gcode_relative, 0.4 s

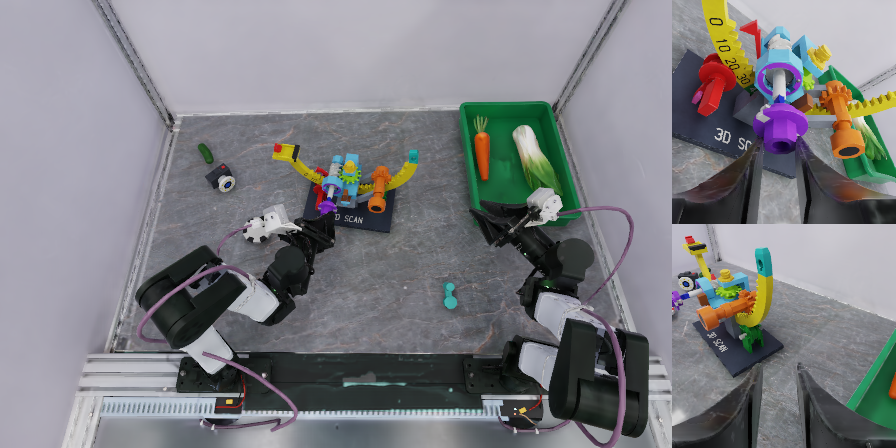R 295 -234 202, 75 64 15, 65 -76 0, 24. L 320 88 129, 98 -17 -1, -11 -70 70, 24. Camera -149 24 948, 48 4 -88, 1 -100 -4

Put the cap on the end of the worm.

T1 G91 G1 X0.0 Y0.0 Z0.0 A0.0 B0.0 C0.0 S24.4
T2 G91 G1 X3.3 Y-0.5 Z-0.3 A0.0 B0.0 C0.0 S7.3
